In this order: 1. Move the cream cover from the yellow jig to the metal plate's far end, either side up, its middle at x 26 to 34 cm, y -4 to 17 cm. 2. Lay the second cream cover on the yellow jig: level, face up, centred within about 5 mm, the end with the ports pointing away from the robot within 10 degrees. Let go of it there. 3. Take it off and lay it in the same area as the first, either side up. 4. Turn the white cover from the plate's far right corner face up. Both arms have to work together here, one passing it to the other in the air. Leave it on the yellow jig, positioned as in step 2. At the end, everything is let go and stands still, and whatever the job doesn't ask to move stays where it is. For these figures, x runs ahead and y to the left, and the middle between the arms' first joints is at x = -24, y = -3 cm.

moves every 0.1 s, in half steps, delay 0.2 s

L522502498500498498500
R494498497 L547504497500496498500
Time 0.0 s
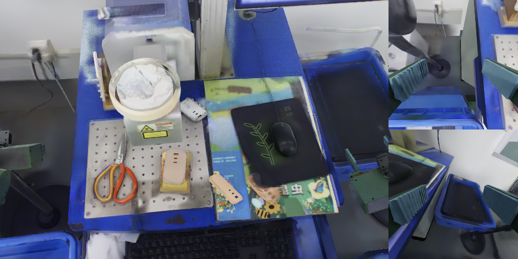C560 R606694348489537592592469523086e648705215 L402693341492584554599501513086e402707266

R494500497 L579506497502492496500
L605508494503490494500
L619510493503492494500
L628510492501494494500
L630510492498498496494
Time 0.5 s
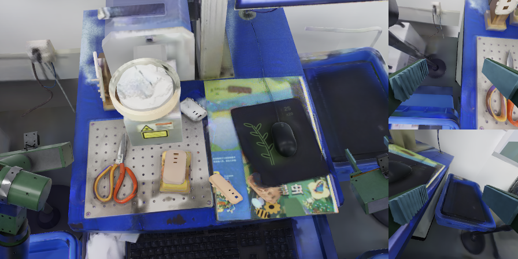C560 R606694348489537592592469523086e648705215 L423693341490581557598497521086e415708268

L628508492498500498494
L628506492498504498493
L630506492496508500494
L628508490494516501493
L628506490492520501495e583484497
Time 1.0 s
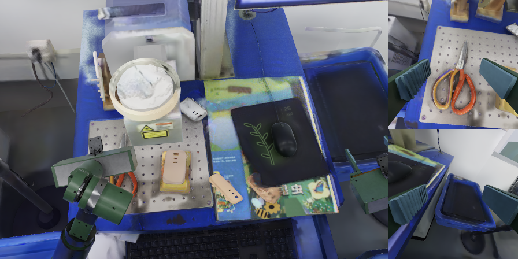C560 R606694348489537592592469523086e648705215 L458696340492582556598495520077e437708268

L618506491490524503494e576480503
L612504490487528505495
L581502493489522505500
L553500494494516503500
L527502495496508502500
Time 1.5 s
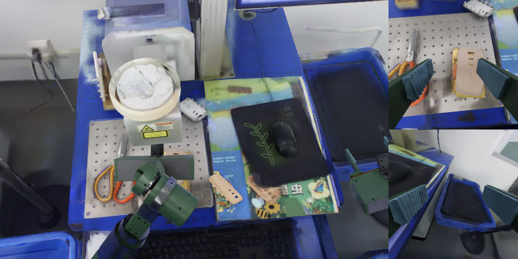C560 R606694348489537592592469523086e648705215 L488698338501587550600500499069e453704269

L508500497
hold
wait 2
L502516496
L503532494
L500532496
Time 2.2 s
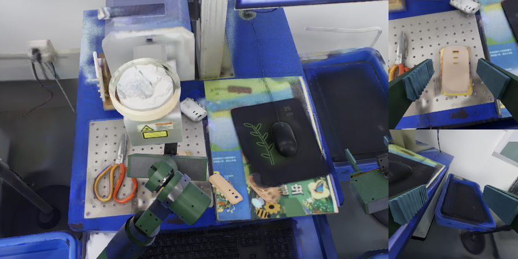C560 R606694348489537592592469523086e648705215 L491698338502587549600500496069e456703270

L500524498
L500518498500500500493
L500514498500500500493
L500508498498500500476
L500504498498500500477
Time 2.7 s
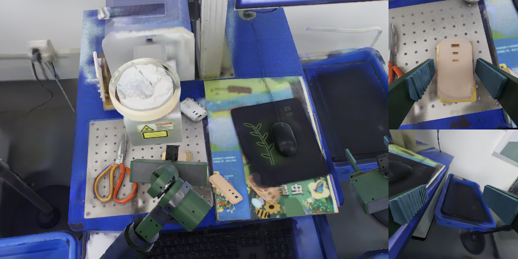C560 R606694348489537592592469523086e648705215 L491704337502587549600500496063e453706266

L502500498500500500489
L500500500500500500489
L500500500500500500489
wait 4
R476502501490488501500 L500478500504500500490
R450502500479474504500 L500456500510500501490
R414500498470460503500 L497458508513508495490
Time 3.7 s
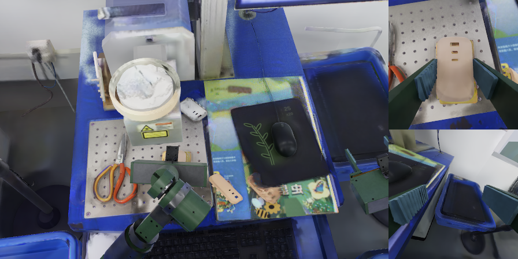C560 R604694348486541590591470527086e650705223 L491704337501587549600501496052e452706266

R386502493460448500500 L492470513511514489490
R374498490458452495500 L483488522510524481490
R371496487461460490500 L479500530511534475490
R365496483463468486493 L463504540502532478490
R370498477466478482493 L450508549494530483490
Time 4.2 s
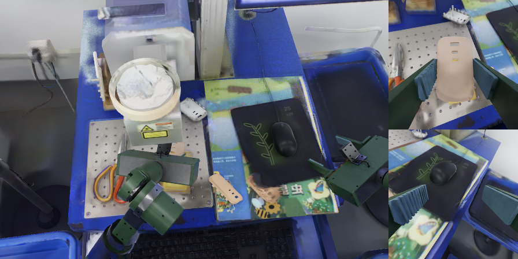C560 R574697344457570557571487569086e646706265 L489697342523580556597489476052e444706269

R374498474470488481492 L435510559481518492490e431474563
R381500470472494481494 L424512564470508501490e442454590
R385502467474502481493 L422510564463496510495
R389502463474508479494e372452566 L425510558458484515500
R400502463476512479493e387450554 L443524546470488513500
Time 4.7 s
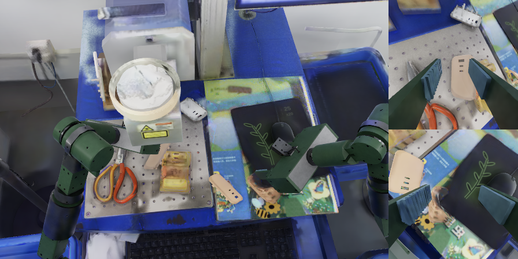C560 R541699336467590528564500577071e613702300 L470701357533588533592477469041e430702280

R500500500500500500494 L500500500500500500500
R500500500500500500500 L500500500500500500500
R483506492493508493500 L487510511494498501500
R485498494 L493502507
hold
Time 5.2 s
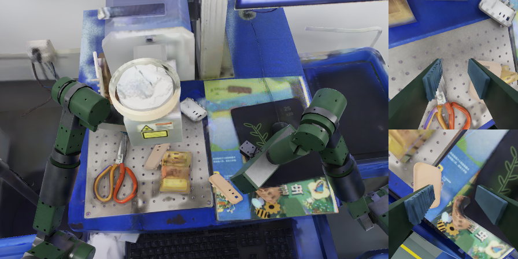C560 R529699332475595520567502574064e599697308 L464704362527593523595479477041e428696289

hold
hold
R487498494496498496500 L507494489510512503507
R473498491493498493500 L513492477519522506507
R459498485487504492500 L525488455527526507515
